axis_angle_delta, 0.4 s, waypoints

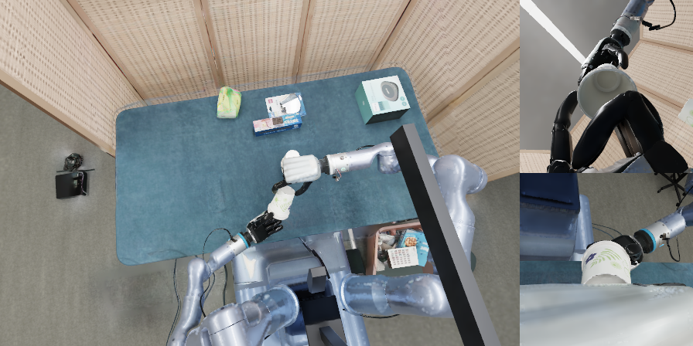R 309 30 285, -59 39 -71, 11 90 41, 66, tips -23 83 130, -34 136 143, -36 73 93, -45 82 72, -60 80 61. L 265 63 230, 59 -39 70, 42 -59 -69, 72, tips 33 78 131, 46 140 137, 41 79 82, 52 86 67, 65 83 53. Camera 139 135 1113, 28 -4 -96, -15 -99 -1

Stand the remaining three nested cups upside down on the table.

right position: -0.1 0.1 -0.2; rotation: -0.93 -0.31 0.18 0.6; gripper: 4.9; thumb: 0.1 0.3 -0.3; index: 0.0 -0.5 0.0
left position: 0.0 0.1 -0.1; rotation: 0.34 -0.85 -0.41 0.5; gripper: 6.8; thumb: 0.0 0.0 0.0; index: 0.0 0.0 0.0
